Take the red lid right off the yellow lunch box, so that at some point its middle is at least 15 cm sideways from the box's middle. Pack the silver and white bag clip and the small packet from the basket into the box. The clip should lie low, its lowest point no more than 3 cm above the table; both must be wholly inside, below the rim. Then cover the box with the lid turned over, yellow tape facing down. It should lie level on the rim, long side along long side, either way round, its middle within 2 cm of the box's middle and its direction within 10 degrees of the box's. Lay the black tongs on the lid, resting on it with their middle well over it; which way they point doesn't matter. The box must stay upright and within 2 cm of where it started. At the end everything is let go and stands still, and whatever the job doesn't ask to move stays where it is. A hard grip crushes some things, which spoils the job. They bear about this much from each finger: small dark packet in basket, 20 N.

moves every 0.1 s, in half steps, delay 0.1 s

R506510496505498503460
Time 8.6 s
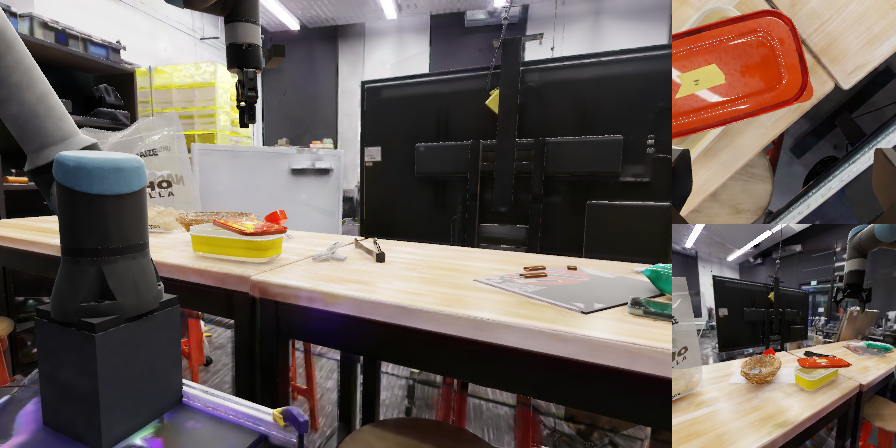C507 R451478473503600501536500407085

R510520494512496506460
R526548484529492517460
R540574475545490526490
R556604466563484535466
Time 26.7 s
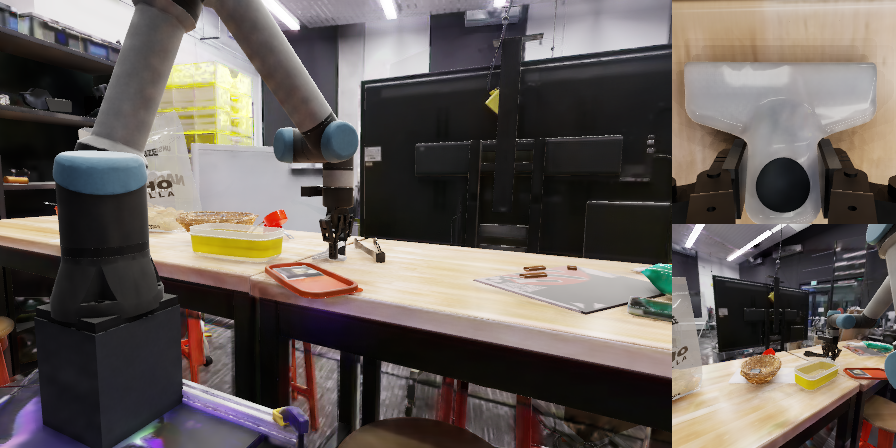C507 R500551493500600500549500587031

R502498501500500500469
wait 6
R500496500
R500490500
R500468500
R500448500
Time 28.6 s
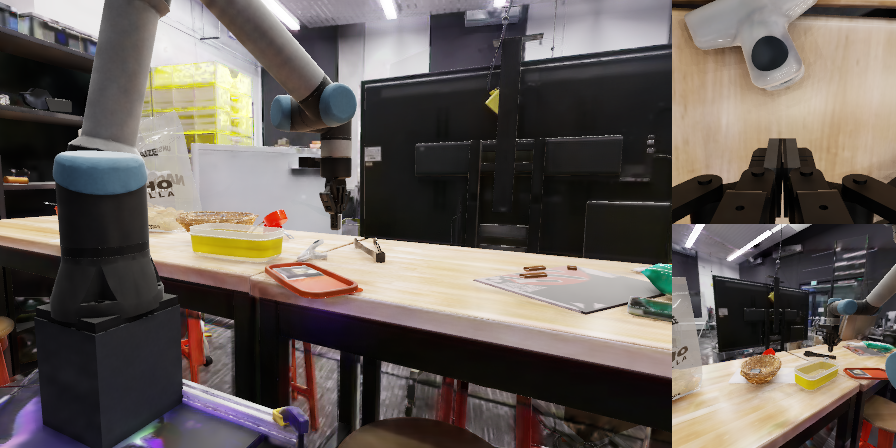C507 R499534494500600500544500590002

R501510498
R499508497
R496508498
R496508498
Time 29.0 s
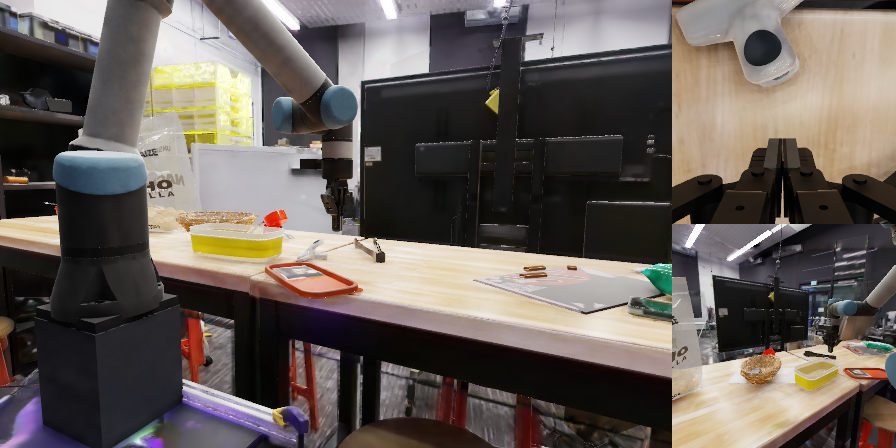C507 R500534494501600501546499589002

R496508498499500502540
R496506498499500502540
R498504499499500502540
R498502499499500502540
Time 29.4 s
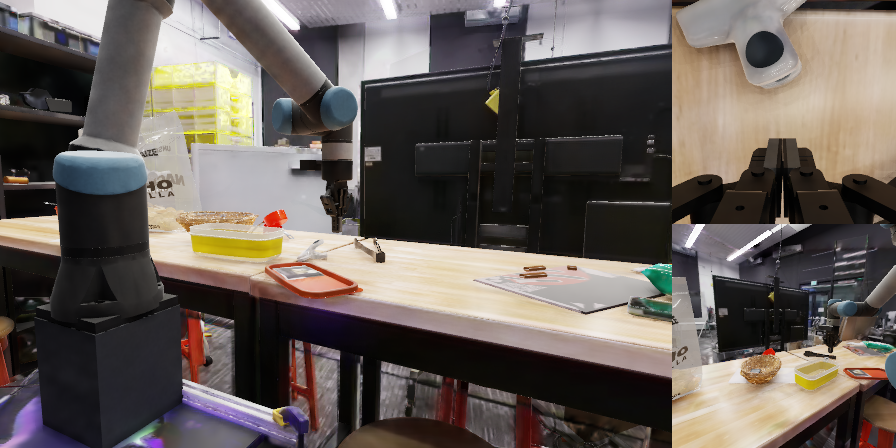C507 R500535493500600500546500589006

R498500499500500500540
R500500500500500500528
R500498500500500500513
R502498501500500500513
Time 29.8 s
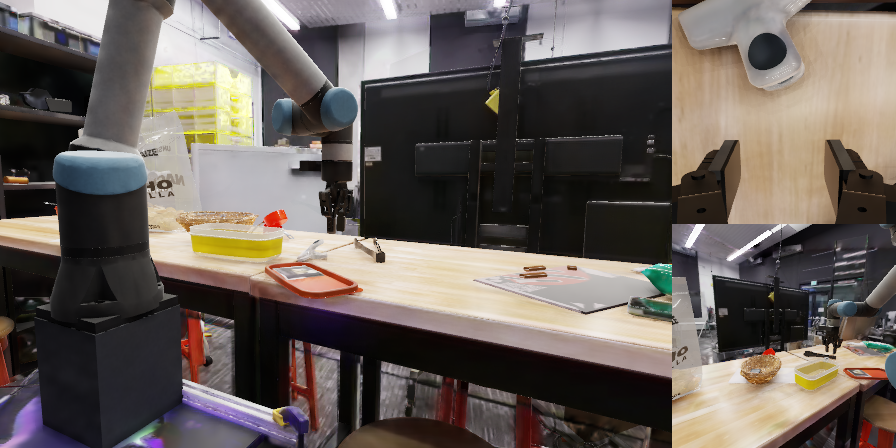C507 R499536493500600500546500589044

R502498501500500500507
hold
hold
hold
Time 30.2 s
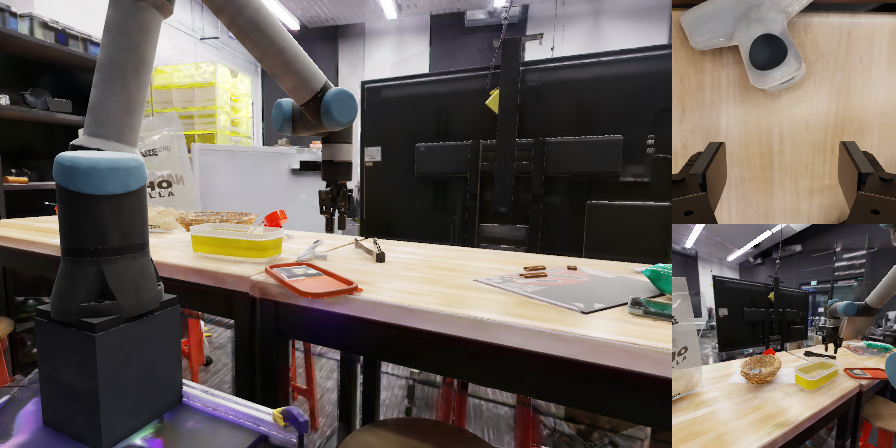C507 R499536493500600500546500589054

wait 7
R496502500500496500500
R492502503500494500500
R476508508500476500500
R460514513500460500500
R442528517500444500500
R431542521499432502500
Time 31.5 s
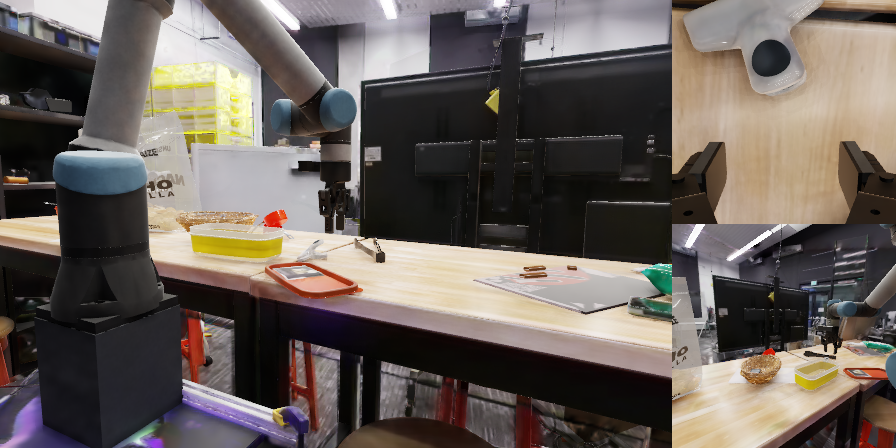C507 R498536494500600500539500592054

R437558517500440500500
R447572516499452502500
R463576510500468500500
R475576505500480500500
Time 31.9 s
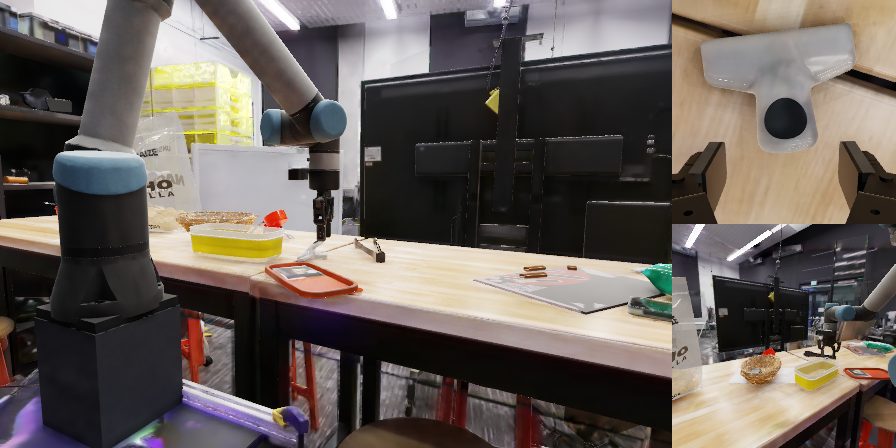C507 R491542496500600500516500599054

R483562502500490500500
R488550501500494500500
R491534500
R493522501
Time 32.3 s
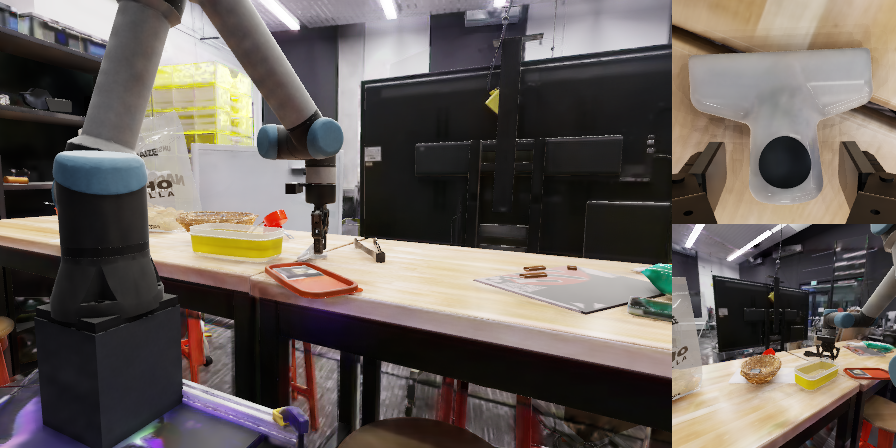C507 R489550497500600500510500599054

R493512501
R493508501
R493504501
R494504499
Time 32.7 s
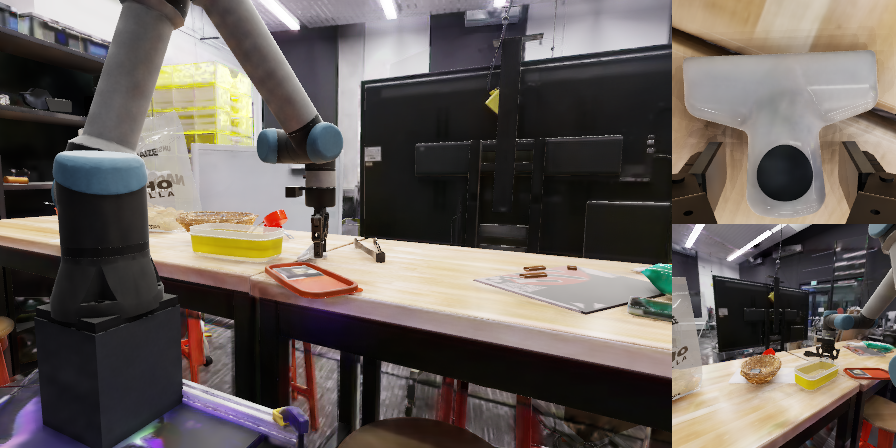C507 R489551497500600500510500600054

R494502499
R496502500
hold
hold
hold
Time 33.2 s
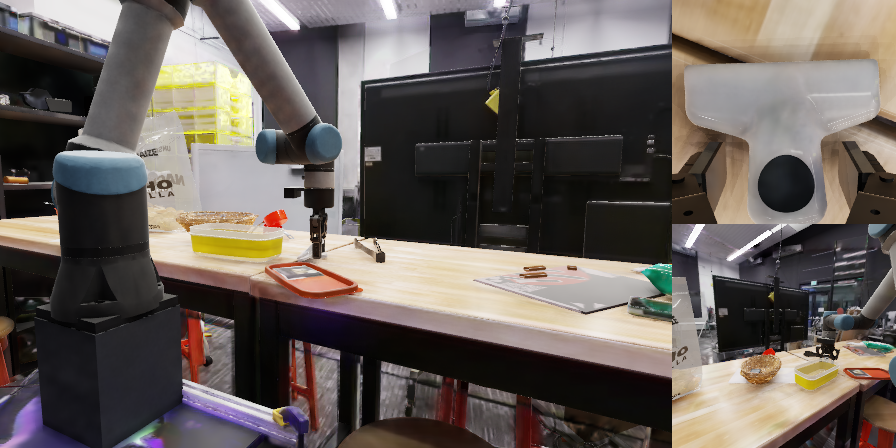C507 R488552497500600500509500600054

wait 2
R502496501500498500500
R502494501
R501492503500494500500
R501490503502494501500
R503490504
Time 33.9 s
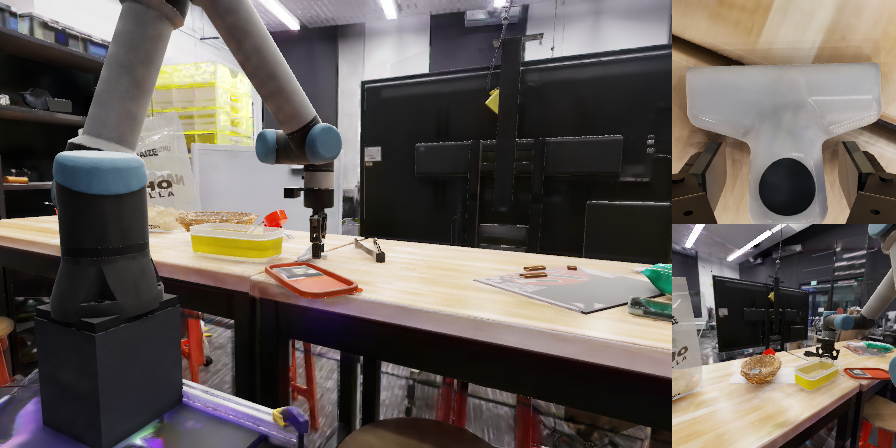C507 R488552497499600499508501600054

R503490504
R504490505
R505492503
R505492503
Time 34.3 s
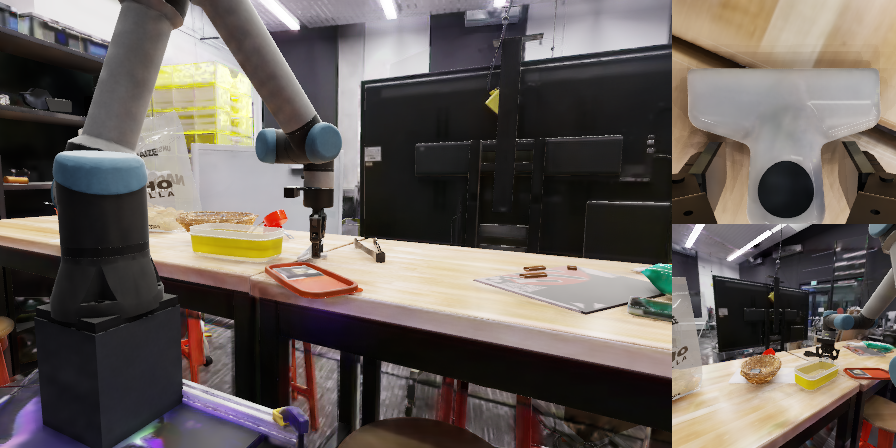C507 R488552497499600500506500600054

R505492503
R504494500
R504496500
hold
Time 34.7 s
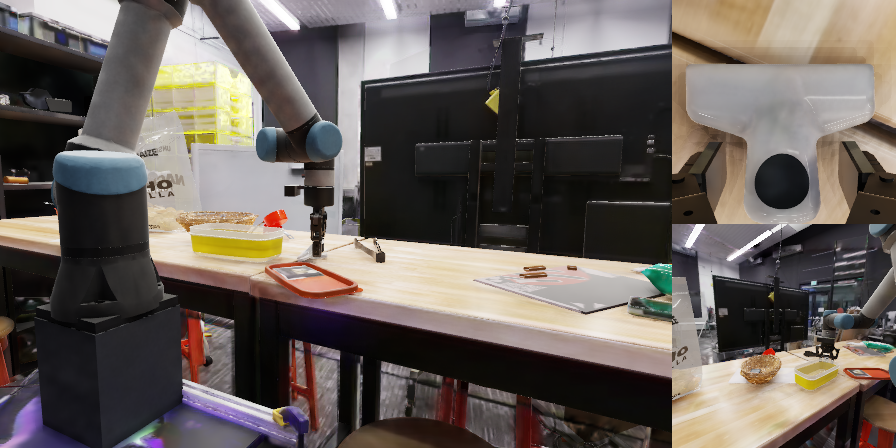C507 R488551497499600500506500600054

hold
hold
hold
hold
R498502499498500499460
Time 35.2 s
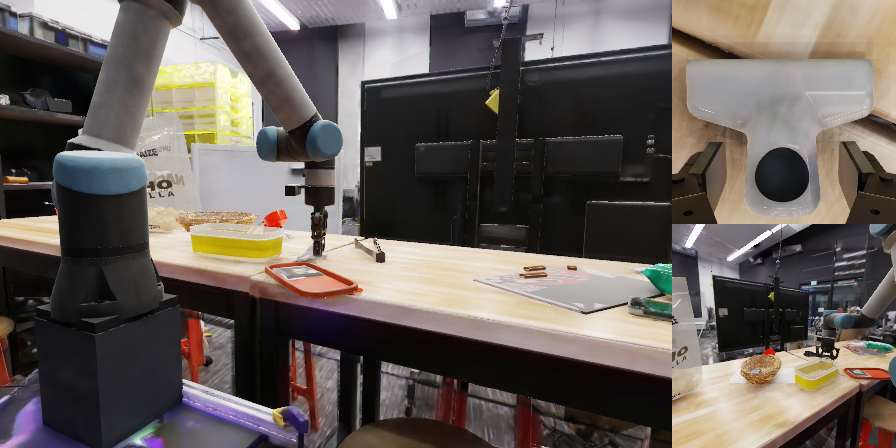C507 R489550497499600500506500600054

R498502499498500499460
R498502499500500500460
hold
R497502501500500500460
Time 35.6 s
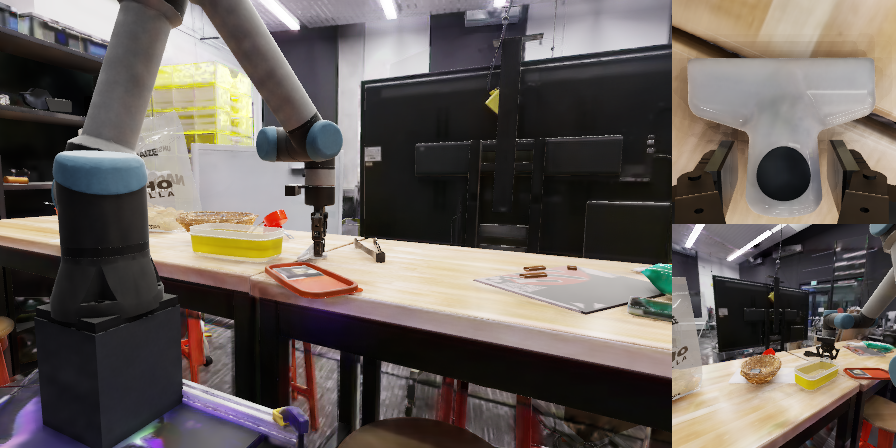C507 R489550497500600500506500600037

R497502501500500500470
R497502501500500500470
R496502500500500500470
R496502500
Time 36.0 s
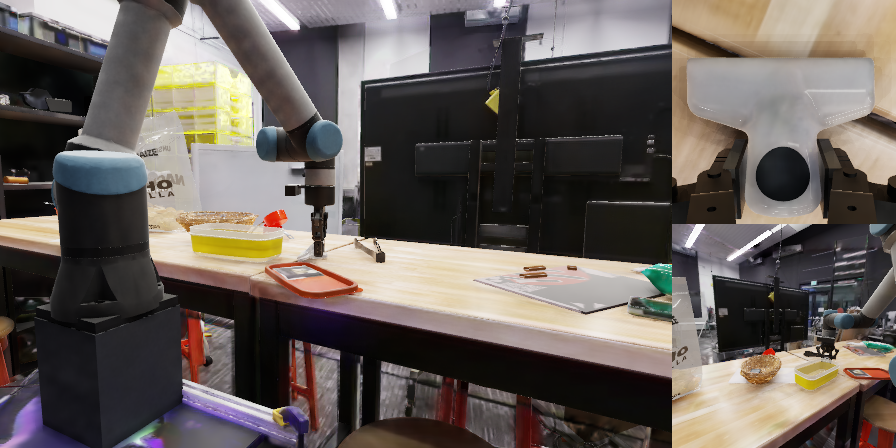C507 R489550497500600500506500600031

R498502499
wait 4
R498494499
R498488499
R498460499
R498434499
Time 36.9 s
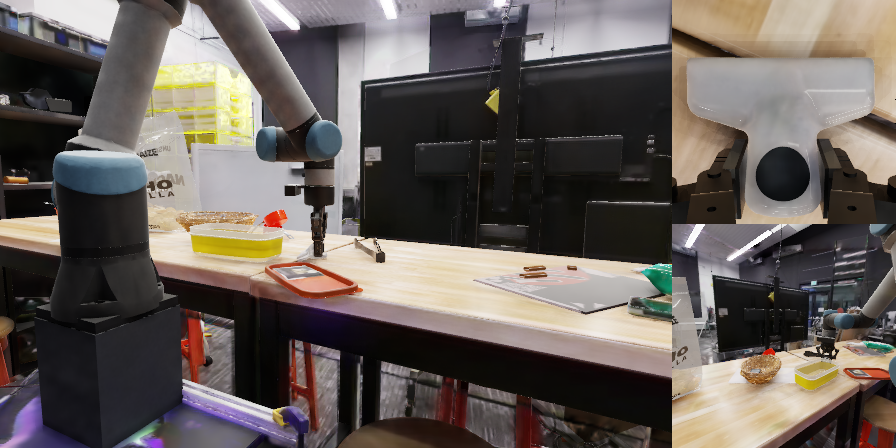C507 R489550497500600500506500600031

R497398501500496500490
R495370502500492500490
R470370502500470500490
R446376504500450500490
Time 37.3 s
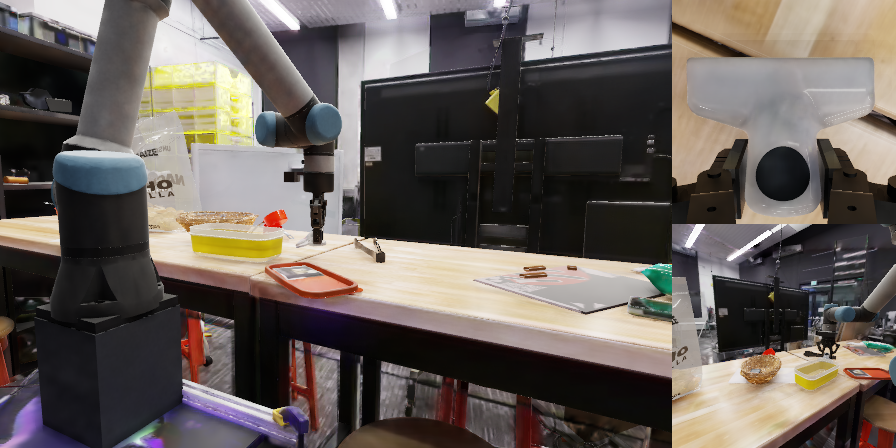C507 R488540497499600500505500600031

R403404504500414500490
R367430506501384498490
R340454505503360499490
R322470505503346499490
